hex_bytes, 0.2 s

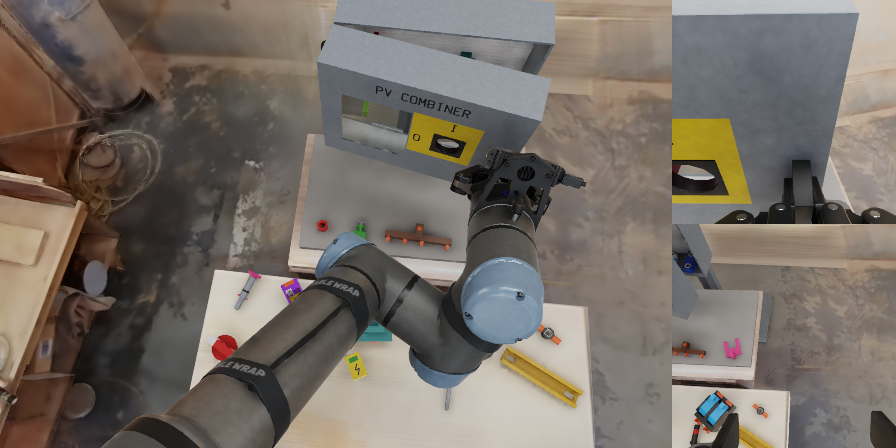R 481 440 96, 3 88 48, 100 -1 -5, 88. L 223 640 325, 25 58 78, 95 1 -31, 14. Camera 1769, -3 94 35, 100 3 0

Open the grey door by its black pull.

8008008008008008000007D67E57C37C97F1822FF9
